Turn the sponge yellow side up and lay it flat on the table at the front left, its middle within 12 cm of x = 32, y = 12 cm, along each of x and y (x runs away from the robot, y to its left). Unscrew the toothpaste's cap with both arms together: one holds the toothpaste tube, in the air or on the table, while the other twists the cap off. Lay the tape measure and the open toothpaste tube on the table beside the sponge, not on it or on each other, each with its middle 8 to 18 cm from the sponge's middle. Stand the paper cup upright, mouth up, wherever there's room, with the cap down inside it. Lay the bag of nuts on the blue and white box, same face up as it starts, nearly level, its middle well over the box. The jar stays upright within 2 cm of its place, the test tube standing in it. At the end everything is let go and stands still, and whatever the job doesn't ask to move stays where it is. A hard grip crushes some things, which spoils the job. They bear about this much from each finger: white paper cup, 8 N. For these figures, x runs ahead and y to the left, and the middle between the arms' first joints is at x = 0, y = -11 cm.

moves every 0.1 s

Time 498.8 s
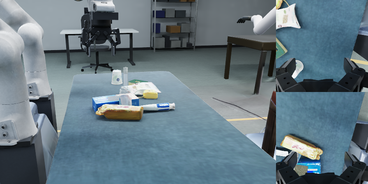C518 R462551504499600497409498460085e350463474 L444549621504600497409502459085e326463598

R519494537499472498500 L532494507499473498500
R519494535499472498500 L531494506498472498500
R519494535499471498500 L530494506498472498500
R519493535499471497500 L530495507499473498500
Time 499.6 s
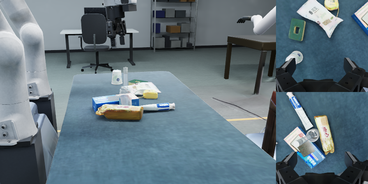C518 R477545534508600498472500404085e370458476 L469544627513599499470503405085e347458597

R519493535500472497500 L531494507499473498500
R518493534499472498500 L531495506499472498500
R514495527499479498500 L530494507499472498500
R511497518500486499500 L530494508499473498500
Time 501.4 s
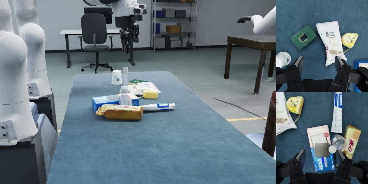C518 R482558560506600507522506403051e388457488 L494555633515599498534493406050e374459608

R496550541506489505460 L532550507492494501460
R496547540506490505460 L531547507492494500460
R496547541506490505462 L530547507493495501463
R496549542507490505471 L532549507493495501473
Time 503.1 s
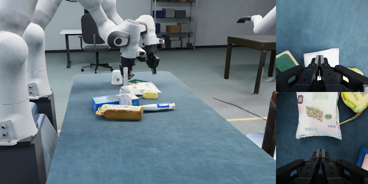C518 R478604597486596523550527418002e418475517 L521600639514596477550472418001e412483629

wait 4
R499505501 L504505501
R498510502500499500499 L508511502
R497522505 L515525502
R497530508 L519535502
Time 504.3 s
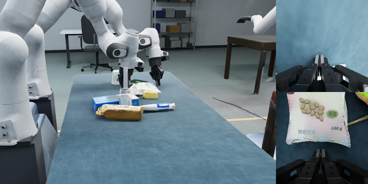C518 R476618600485596523551527419002e424482522 L528619637514596476550472418001e421496631

R502506503 L501506499
R505502505 L498503499
R509501506 L493502496
R511502507 L490501494
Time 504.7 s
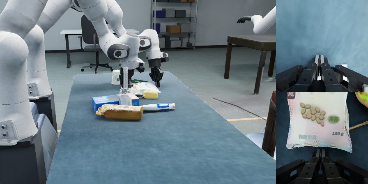C518 R477619602485596523551528419002e425483523 L526620636514596477550473418001e421496631

R510503505 L491500494
R508502504 L494500495
R507501503 L495502495
R506501503 L495502495
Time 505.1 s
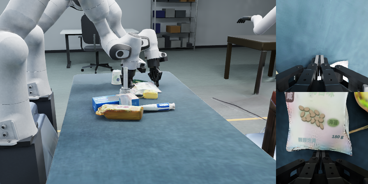C518 R478619602484596523551528419002e426484523 L525620636515596478551473418001e420494630

R506501503 L495502495
R506501503 L495502495
R506501503 L495502495
R506501503 L495502495
R506501503 L495502495
R506501503 L495502495
R507495503 L495496494
R507489504 L494491494
R507476504 L494478494
R507466504 L494469494
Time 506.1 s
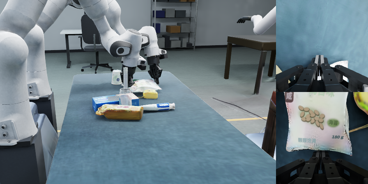C518 R478614603484596522551528419002e424482522 L526614636516596478550473418001e418491629

R505464501 L492468490
R503468498 L490472487
R496480488501503498499 L485483475498502502499
R491486481501505498499 L482489465499504502499
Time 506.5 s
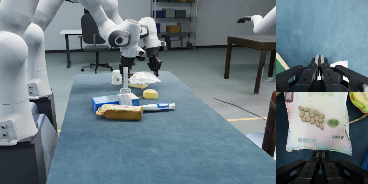C518 R476603599484596522550528418002e418475516 L523603631515596477549473417001e413484626

R484494472501506498499 L476497454499505502499
R482497470501507498499 L474501451499506501499
R480498469501507498499 L473503450499506501499
R481497470502506498499 L473502451499506502499
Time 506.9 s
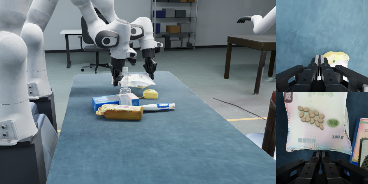C518 R465602584486596523542527414002e410467509 L515602613513596476542473413001e409478620

R483496470502506498499 L473501451499506502499
R483496469501506498499 L473501451499505501499
R483497468501505497499 L472501452499505501499
R483496468501504497499 L471501453500504501499
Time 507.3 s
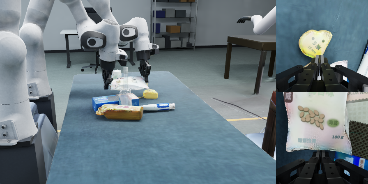C518 R454602570488596524536527411002e400461501 L507602595512596475536472411001e405473614

R484495467502503498499 L471500454
R485495466501502498499 L471501455
R486495466 L471501457
R486496467 L472501459
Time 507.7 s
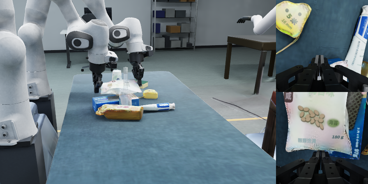C518 R445602554488596524535527410002e390458494 L497602578511596475535473410001e401470608

R494500480 L479505472
R501504492 L487510484
R508508503 L493514495
R509510505 L495516496
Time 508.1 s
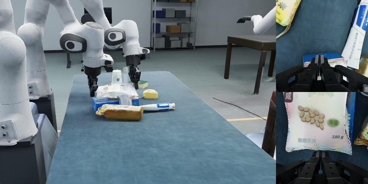C518 R442605549488596524535527410002e388458492 L494605573511596475535472411001e401470606

R509507505 L495512496
R509504505 L495509495
R509500505 L495505495
R509499505 L495504495
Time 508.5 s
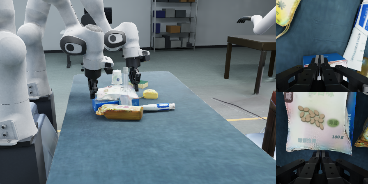C518 R442607549489596525535527410002e390458494 L494607573512596475535472411001e403471606

R509498505 L495503496
R509498504 L494503496
R509498504 L494503496
R509498504 L494503496
R509498504 L494503496
R509498504 L494503496
R506498503 L497503497
R502498502 L500503498
R495498499 L506503500
R488498496 L512503503
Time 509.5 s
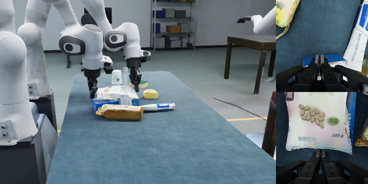C518 R441607549490596525534527410002e389458494 L495607573510596475535473410001e404472607

R489478496 L513485503
R495458499 L508468502
R500455501 L508461493502502501540
R498470498 L512468487504504502540
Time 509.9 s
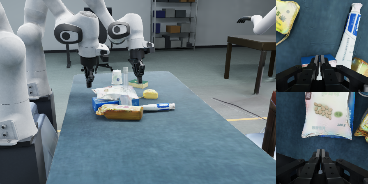C518 R438592548490596526535528410002e372457482 L500595573510597476533474409008e401470605

R500492499 L528494473508506503540
R501498501 L539509465511508503540
L547518459513509504535
L548517460514509504526
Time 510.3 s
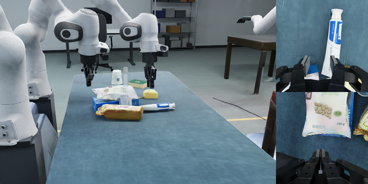C518 R438591548490596525535527410002e370457481 L514598558503599490522490403042e413480597

L540519470512507503518
L531526476509505502509
L515529490504502501500
L507524500
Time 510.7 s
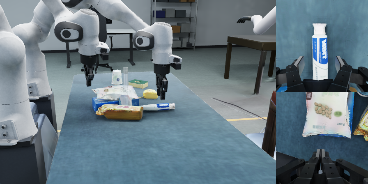C518 R439591548490596525535527410002e371457481 L524608549500600500517501401056e424495589

L501509504
L501501501
hold
hold
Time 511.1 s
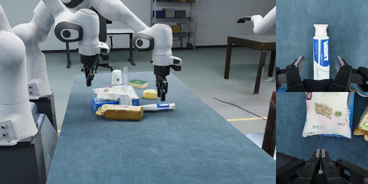C518 R439591548490596525535527410002e371457481 L524610550500600500517500401056e424495589

hold
hold
L501508499
L501516498
L502526498
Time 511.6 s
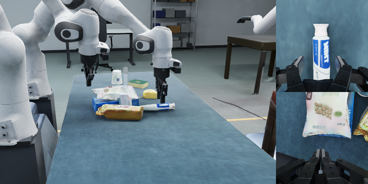C518 R439591548490596525535527410002e371457481 L524614549500600500517500401056e425497589

L502530498
L502521499500500500460
L502510499500500500460
L502500500500500499460
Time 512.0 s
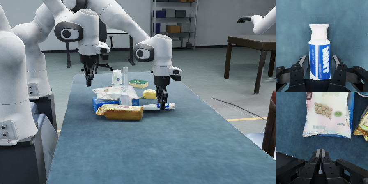C518 R439591548490596525535527410002e371457481 L524621549500600500517500401039e427502588

L501499500500500500468
L499500500500500500477
L499501500500500500482
L499501500500500500484
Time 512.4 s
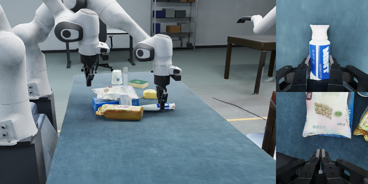C518 R439591548490596525535527410002e371457481 L524621549500600500517500401028e427502588

L499501500500500500484
L499501500500500500484
hold
L500492500
L501483501
L504462501
L506447501
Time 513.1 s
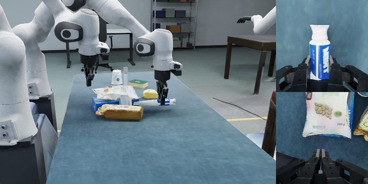C518 R439591548490596525535527410002e371457481 L525612549500600500517500401027e425497588

L505442503
L504446504500502500490
L498455520499507497490
L492457535498512494490
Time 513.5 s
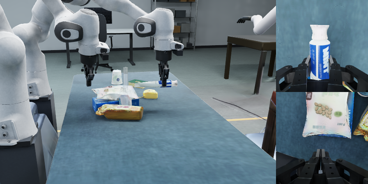C518 R439591548490596525535527410002e371457481 L526591554503600500510500400027e418487592

R506494502500503504540 L485460549497515493490
R512489505500506508540 L484461551497516492490
R526478510500511516540 L485462548497517492490
R534472514500515521538 L485462547496517491490
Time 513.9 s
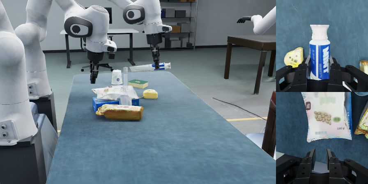C518 R443587550482595527522530407021e375457483 L521577573512599495489497401027e405473601

R539468516499516524529 L479465542496517492490
R537468517499515523521 L474469537497517492490
R534468517499515523513 L463478522497517492490
R535467517500516523500 L457482515497517491490
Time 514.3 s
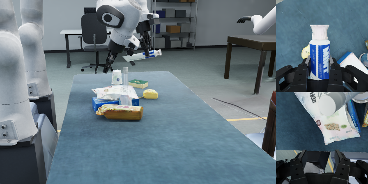C518 R461573557457583534484530406051e395459490 L508564589522597486461495408027e384462605

R537466517500517524500 L445491505497517491490
R537467518500516523500 L439494499497517491490
R536466518500516523500 L436497494497517491490
R536466518500516523500 L437497494497516491490
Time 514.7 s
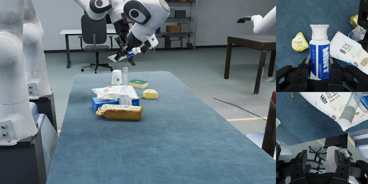C518 R476560564442566547451518414051e413465495 L482562589528593476439498421027e359457601

R537466517501516523500 L454497496498512493490
R537466517501516522500 L469498497498509495490
R527473514501512517500 L490497498499505497490
R518480509501507511500 L498498499
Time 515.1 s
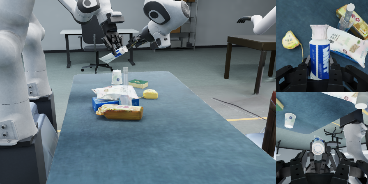C518 R489549569437549560432501427051e426472496 L471562589531590470431500428027e345458600

R506490506501503505500 L502497500
R502494503 L503497499
R499497500 L503497499
R498497500 L502497499
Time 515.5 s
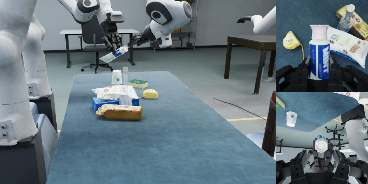C518 R491548570436548561431500428051e427473496 L471562589531590470431500428027e345458600

R498496501
R498496501
R499497500
hold
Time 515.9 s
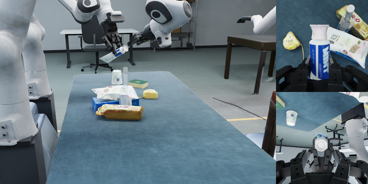C518 R490547570436547561431500428051e427473496 L471562588531590470431500428027e345458600

hold
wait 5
R497503503
R494506506
R487512514
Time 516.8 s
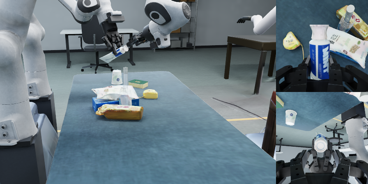C518 R489548571436547561431500427051e427473496 L471562588531590470431500428027e345458600

R482516519
R482515517
R487511513
R494505506500501500462
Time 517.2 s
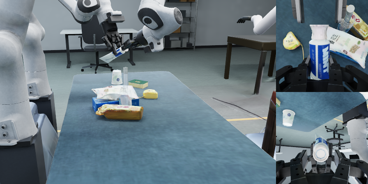C518 R482553578436547561431500427051e424471498 L471562588531590470431500428027e345458600

R496503504500501500462
R498502502500500500465
R500501500500500499474
R500501500500500499482
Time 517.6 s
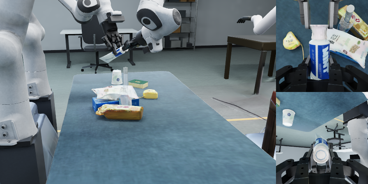C518 R482554579436547561431500428028e424471498 L471561588531590470431500428027e345458600

R500501500499500500484
R500501500499500500484
R500501500499500500484
hold
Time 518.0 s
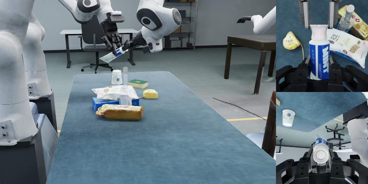C518 R481554579436547561431500428028e424471498 L471562588531590470431500428027e345458600

hold
R500501500505496495490
R501501500510493490490
R500501499519486482490
R500501499525481476490
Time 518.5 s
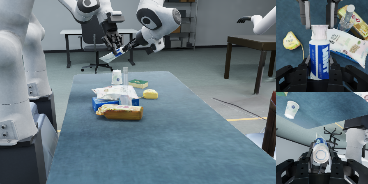C518 R482554579436547561446529421028e424471498 L471562589531590471431500428027e345458600

R500501499527480474490
R500501499528480474490
R500500498528480474490
R500501498528480474490
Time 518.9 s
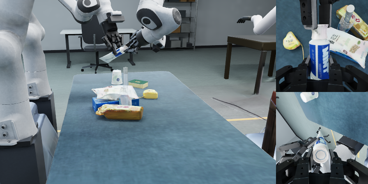C518 R482554579437547561490574433028e424471497 L471561588531590471431500428027e345458600

R501501498527479474490
R501501497527479474490
R501501497527479474490
R501501497528480474490
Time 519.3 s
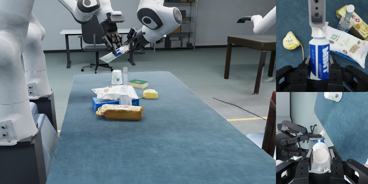C518 R482553579436547561539588473028e425471496 L471562588531590470431500428027e345458600

R502500496526481476490
R504499495524482477490
R508497491521484480490
R511494488518486482490
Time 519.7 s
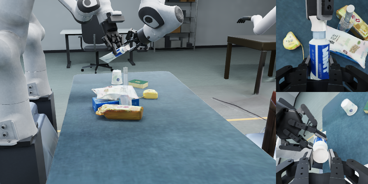C518 R484552577437547561568572515028e425471495 L471561588531590471431500428027e345458600

R510495489513490488490
R506496492509493492490
R501497498505496497490 L499502499
hold
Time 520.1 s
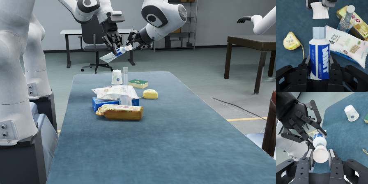C518 R487551574437547561573562528028e426472493 L471561589531590470431500428027e345458600

hold
hold
hold
hold
hold
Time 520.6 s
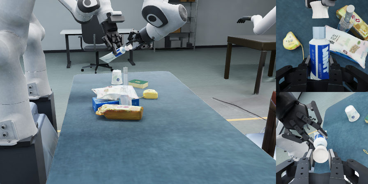C518 R487550574436547561573562528028e427472493 L471562588531590470431500428027e346458600

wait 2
R503498498 L499507501501495502490
R505497496 L497514502501491504490
R510493490 L493529504503484508490
R513490486 L491537507504479510490
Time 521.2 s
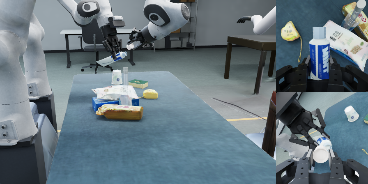C518 R489548571436547561573562528028e428473493 L469570589528593477445496417027e349457599

R512491488 L490542507505477512490
R508494493 L491541506504476511490
R502500499 L492541507505475511490
L491541508505476511490
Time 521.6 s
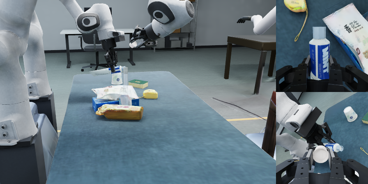C518 R492546569436547561573562528028e429474492 L465587592517598490479494402027e362457598

L491542507504476512490
L492541507504476512490
L494541506504479510490
L495541505504481508490
